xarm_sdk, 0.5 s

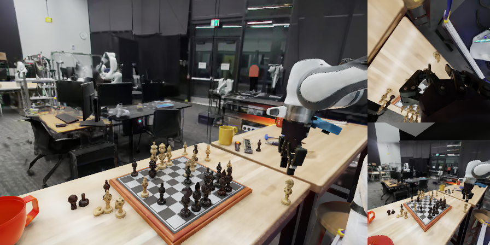R 242 -195 123, 0 2 -100, -71 71 1, 46. Camera 28 472 418, 72 -65 -25, -66 -75 5
arm.set_servo_cartesian([242.3, -195.1, 123.2, 179.3, 0.6, -135.1])
arm.set_gripper_position(465)

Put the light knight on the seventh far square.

arm.set_servo_cartesian([226.4, -198.9, 120.6, 179.4, 0.0, -135.1])
arm.set_gripper_position(461)
